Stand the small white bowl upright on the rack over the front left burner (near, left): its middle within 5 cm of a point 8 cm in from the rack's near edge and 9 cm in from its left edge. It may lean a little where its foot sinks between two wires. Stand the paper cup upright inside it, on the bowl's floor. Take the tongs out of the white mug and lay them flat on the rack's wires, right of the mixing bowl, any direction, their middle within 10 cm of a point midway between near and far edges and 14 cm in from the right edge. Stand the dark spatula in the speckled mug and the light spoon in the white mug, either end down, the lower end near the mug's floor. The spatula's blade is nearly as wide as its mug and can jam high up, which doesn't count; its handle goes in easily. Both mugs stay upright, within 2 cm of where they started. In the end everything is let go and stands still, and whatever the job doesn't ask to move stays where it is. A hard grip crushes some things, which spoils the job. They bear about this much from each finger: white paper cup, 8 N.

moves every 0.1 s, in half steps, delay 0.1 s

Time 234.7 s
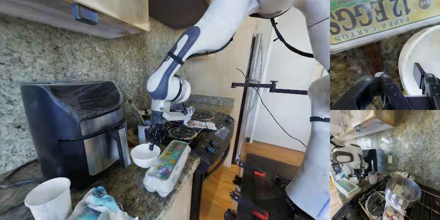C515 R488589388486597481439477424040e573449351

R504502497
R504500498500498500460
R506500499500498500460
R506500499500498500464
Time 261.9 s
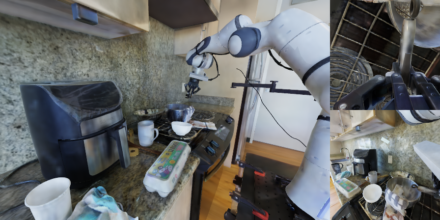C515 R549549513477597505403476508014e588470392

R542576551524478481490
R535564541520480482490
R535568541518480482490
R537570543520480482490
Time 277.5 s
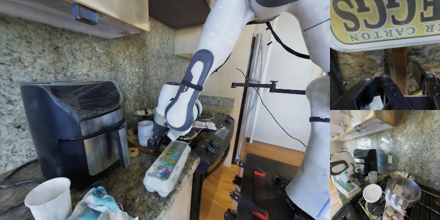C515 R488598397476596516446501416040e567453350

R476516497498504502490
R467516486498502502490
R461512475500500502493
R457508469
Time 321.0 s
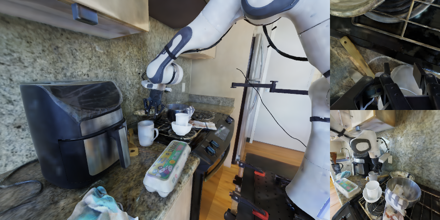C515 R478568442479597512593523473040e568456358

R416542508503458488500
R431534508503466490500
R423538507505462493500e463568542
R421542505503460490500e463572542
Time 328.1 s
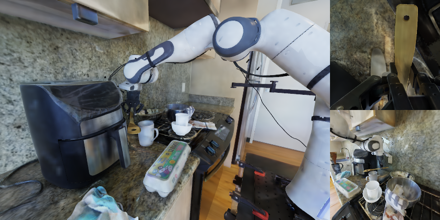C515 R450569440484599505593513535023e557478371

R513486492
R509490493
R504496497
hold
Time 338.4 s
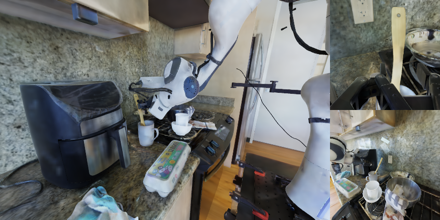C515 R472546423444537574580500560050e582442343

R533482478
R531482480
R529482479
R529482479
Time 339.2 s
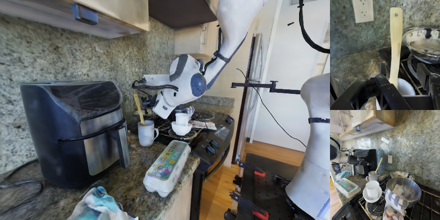C515 R476544418444537574580500560050e587439341

R517490494
R515490494
R515490496
R513490495
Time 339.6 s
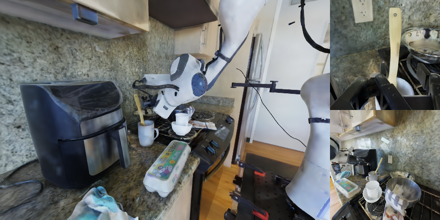C515 R477543418445536575580499560050e589439341

R508492497
R506496499
hold
hold
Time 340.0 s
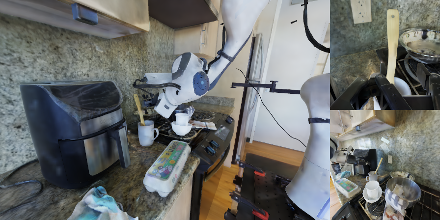C515 R478542417445536575580499559050e590438341

hold
R496502502
R496502502
R496502502
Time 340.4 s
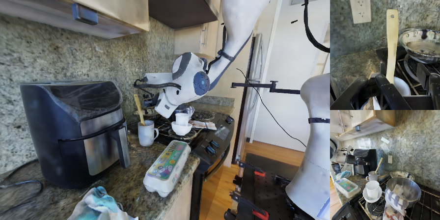C515 R479542417445536575580499559050e590438340

R496502502
R498502502
R498502502
R498502502
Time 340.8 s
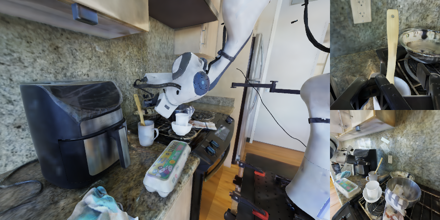C515 R479542417445536575580499559050e590438340

R498502502
R498502502
R498502502
R498502502
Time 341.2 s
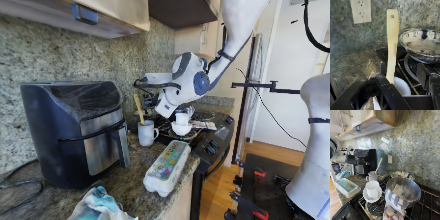C515 R479542417445536575580499559050e590438340

R496502502
done
